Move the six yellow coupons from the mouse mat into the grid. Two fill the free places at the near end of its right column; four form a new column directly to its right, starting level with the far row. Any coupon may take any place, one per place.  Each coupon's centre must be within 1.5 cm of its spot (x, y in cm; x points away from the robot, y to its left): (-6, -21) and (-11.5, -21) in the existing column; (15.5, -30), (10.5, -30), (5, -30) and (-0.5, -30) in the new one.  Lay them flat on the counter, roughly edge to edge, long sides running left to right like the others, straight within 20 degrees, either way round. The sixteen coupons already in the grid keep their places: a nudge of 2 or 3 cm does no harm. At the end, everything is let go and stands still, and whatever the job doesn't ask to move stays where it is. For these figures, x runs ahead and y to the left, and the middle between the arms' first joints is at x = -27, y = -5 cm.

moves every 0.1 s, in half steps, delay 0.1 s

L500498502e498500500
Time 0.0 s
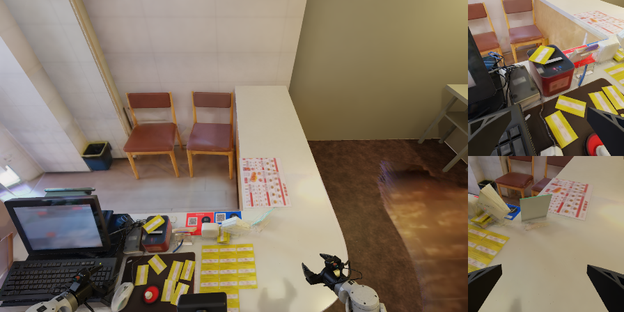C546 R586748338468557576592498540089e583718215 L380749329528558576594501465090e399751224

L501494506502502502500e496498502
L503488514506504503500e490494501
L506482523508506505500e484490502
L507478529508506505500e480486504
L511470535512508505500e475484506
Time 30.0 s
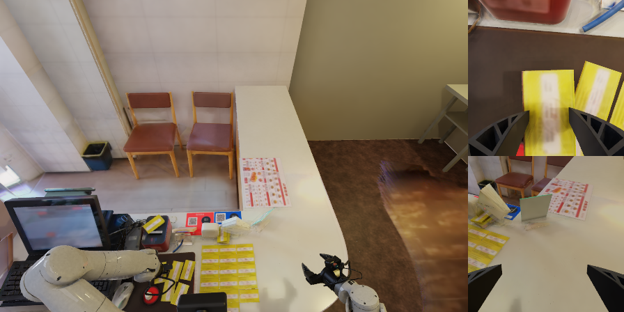C546 R586748338468557576592498540089e583718215 L418793340496598520598500519051e387661299

hold
hold
L503496506500504500500e504498502
L516492522502516504500e519492516
L536486542505534509500e541486534
L566486549505550513500e563484552
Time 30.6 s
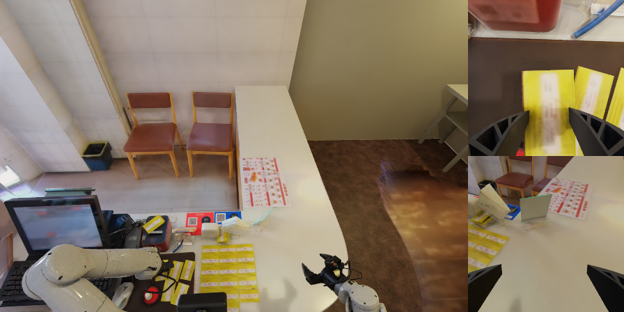C546 R586748338468557576592498540089e583718215 L421791345496597523600503506051e392660303

L596490550503562514500e582488564
L633496541501572514500e601496572
L669506519499580512500e617504574
L700518486495588510500e628518571
L716528445493590507500e635530562
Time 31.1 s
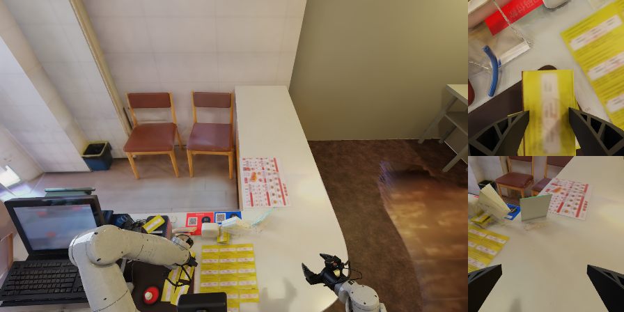C546 R586748338468557576592498540089e583718215 L458789353501597526581514443051e416660318

L725532404490588501500e636540550
L716532367486586499500e631548537
L696526346484578494500e620552524
L669518336485566492500e605550512
L632508346487554493500e588544505
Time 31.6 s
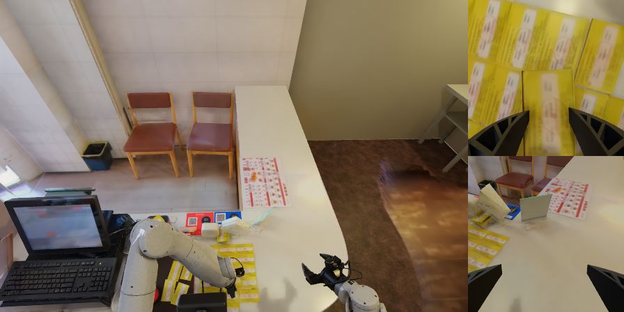C546 R586748338468557576592498540089e583718215 L510795322517598510523506403051e445669327

L595502375489540493500e564536498
L554500423492524495500e538522498
L521500466496510500500e516510500
L505500490
hold
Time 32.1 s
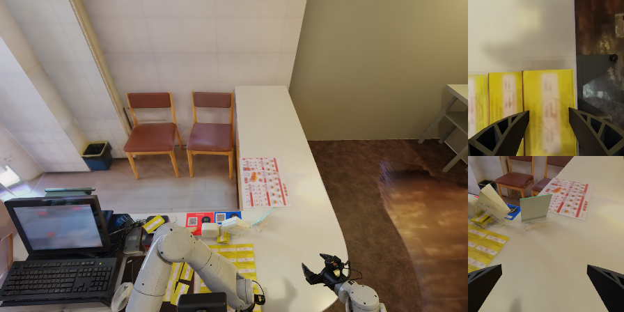C546 R586748338468557576592498540089e583718215 L523795305521598501503500400051e456675327

hold
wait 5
L500512500
L500524500
L498532500e496540518
L498532500e492544519
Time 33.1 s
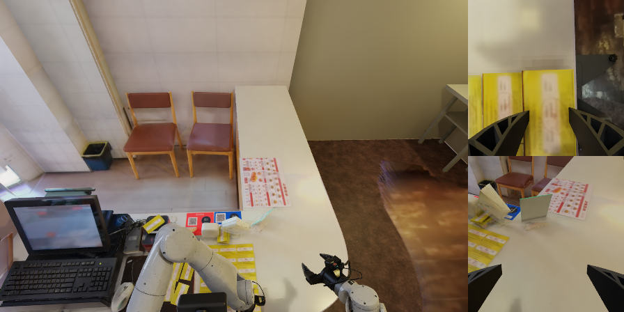C546 R586748338468557576592498540089e583718215 L523798305520598501503501400051e457678328

L498522496
L500514500
L500510502
L500508502500500498514
L500504502500500498510e493510505
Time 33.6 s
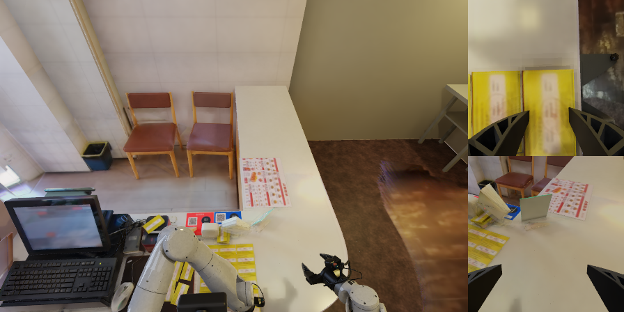C546 R586748338468557576592498540089e583718215 L523802305521598501503500400055e457683330

L498500502500500500505
hold
hold
hold
L500486500
L500472500
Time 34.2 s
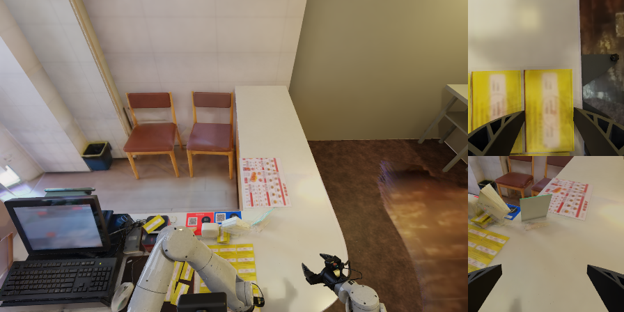C546 R586748338468557576592498540089e583718215 L523802304521598500503499400061e454682330

L472450503502484500500
L439436504502468500500
L458458502500480500500e449474503
L489486505e480496504
hold
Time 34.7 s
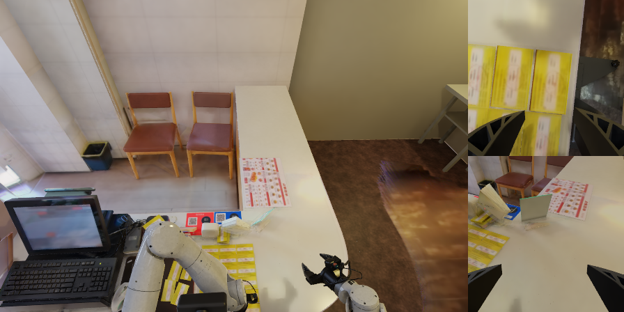C546 R586748338468557576592498540089e583718215 L515792305520598503517500401061e446676330

hold
hold
L490502517502492498500e490498501
L460508560504472498500e460490502
L413516612506446497500e422480500
L367518650509422493500e386474495
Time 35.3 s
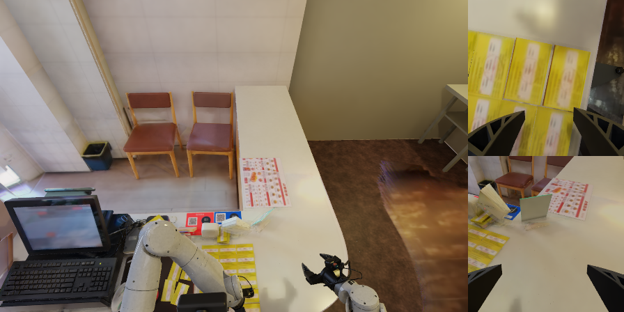C546 R586748338468557576592498540089e583718215 L508794316522597510537501407061e437675330

L326514654511408493500e365474483
L302510633511402491500e358480468
L298508595511404491500e364488456
L312508556509414493500e380496452
L351508523505432492500e406500455
